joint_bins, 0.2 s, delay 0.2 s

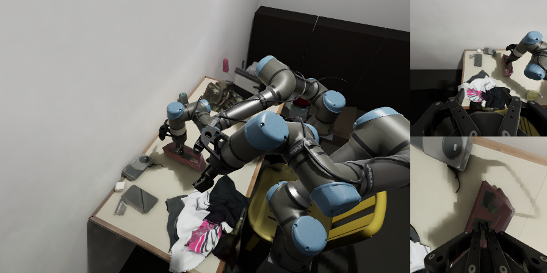R joints -41 -147 -47 -77 91 32, 645 161 48, 0 0 -100, 30 -96 0, 11. L joints -46 -54 -109 -85 71 39, 378 445 441, 51 0 -86, 1 -100 0, 87. Camera 208 775 1050, 28 -58 -76, -90 -43 0

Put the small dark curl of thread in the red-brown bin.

128 128 128 128 128 128 69 128 128 128 128 128 128 254
